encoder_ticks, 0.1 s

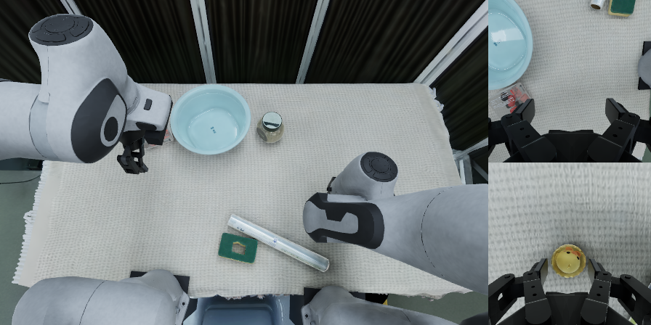R joints -4 -7 10 -174 4 165 47, 288 -228 44, -3 -1 -100, -100 0 3, 51. L joints -1 -39 1 -154 1 112 45, 325 252 287, -4 1 -100, -100 2 4, 85. Camera 97 15 855, 36 3 -93, 9 -100 0
2000,1971,2162,68,2096,3927,2579,51,2036,1600,2059,295,2060,3326,2565,85

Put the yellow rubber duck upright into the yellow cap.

2015,1871,2155,62,2119,3833,2564,85,2036,1600,2059,295,2060,3326,2565,85
